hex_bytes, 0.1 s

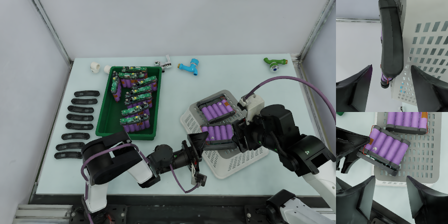R 191 727 377, -40 62 67, 86 0 51, 50. L 87 845 413, 94 7 34, -4 99 -10, 62. Camera 963, -5 84 54, 100 6 0

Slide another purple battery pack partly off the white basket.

8008008008008008006C27D97FE7E880687280349E
